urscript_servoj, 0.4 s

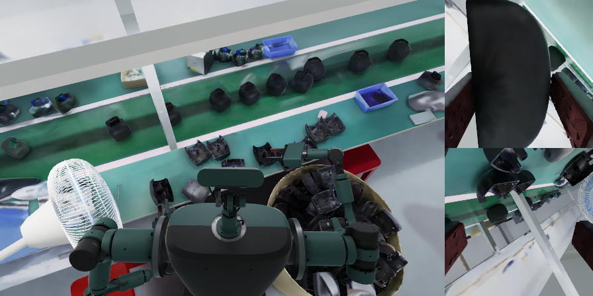R joints 148 -79 76 83 77 -80 -26, 448 -206 189, 16 91 -39, -80 35 49, 70. L joints -69 -78 146 -94 128 82 17, 237 297 79, 98 22 0, -16 69 -70, 44. Camera -103 18 1305, 46 0 -89, 2 -100 0
servoj([2.5767, -1.3842, 1.3293, 1.4529, 1.3493, -1.3987, -0.4460]) # right
rq_move(48) # right
servoj([-1.2042, -1.3583, 2.5483, -1.6372, 2.2308, 1.4309, 0.3002]) # left
rq_move(125) # left

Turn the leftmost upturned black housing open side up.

rq_move(49) # right
servoj([-1.1920, -1.3823, 2.5277, -1.6101, 2.2361, 1.4260, 0.0167]) # left
rq_move(255) # left
